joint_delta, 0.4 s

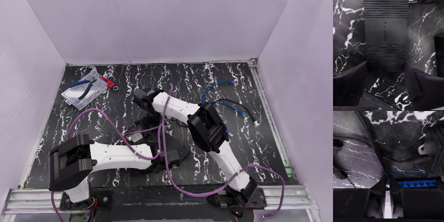R joints 47 135 112 -67 -8 105, 272 77 19, -10 8 -99, -84 -55 4, 5. L joints -73 101 62 -64 -34 -111, 140 76 28, 48 34 -81, 57 -82 -1, 65. Camera -117 -14 843, 53 -1 -84, -2 -100 0

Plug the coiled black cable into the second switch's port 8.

R493464418565452542495 L498525477533550512475
